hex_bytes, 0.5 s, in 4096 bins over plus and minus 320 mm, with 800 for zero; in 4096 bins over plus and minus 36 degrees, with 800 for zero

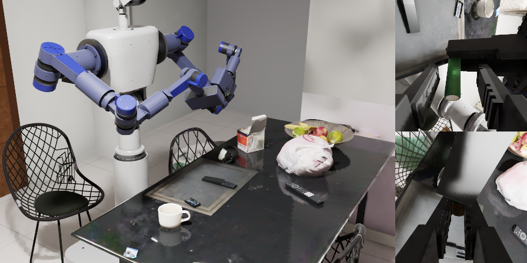R 69 580 1857, 40 70 59, 92 -27 -30, 9. L 75 562 1881, -40 71 -58, -40 -70 -59, 28. Camera 891, 0 34 94, 100 0 0

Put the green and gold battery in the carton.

7F48027FE800800800FFF8027FD800800800800FFF
